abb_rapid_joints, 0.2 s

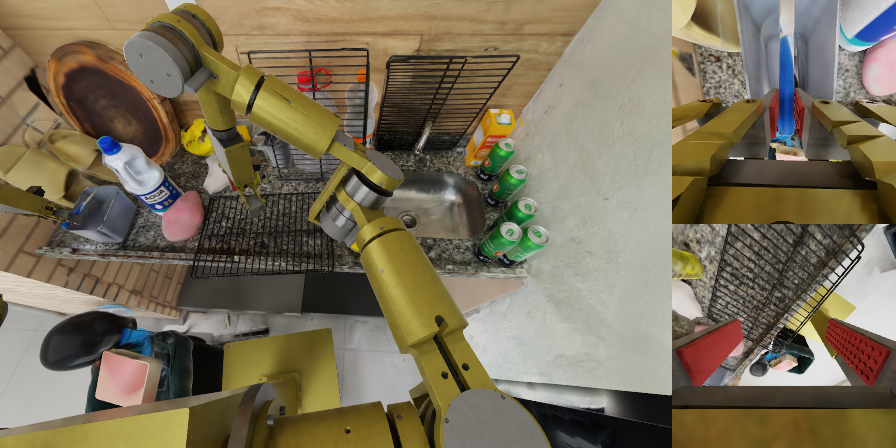R joints -10 100 -145 67 71 -112 -48, 460 -103 391, -8 14 -99, -88 -48 0, 83. L joints -139 -75 117 -97 -36 122 -24, 550 416 284, 19 -4 -98, -20 -98 0, 13. Torso joints 219. Base. Camera 95 -280 916, 46 -4 -88, -14 -99 -2
T_ROB_R: MoveAbsJ [-10.5,100.1,-145.1,67.0,71.2,-112.5,-48.0], vmax, fine, tool0;
T_ROB_R: g_MoveTo 83.0;
T_ROB_L: MoveAbsJ [-139.5,-75.0,117.2,-97.2,-36.0,121.9,-24.1], vmax, fine, tool0;
T_ROB_L: g_MoveTo 13.4;
Set_torso [219.0];
Set_base [0.0,0.0,0.0];

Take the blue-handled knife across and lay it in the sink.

T_ROB_L: MoveAbsJ [-134.4,-72.9,115.4,-107.3,-35.6,121.6,-23.5], vmax, fine, tool0;
T_ROB_L: g_MoveTo 7.0;
Set_base [0.0,0.0,0.1];
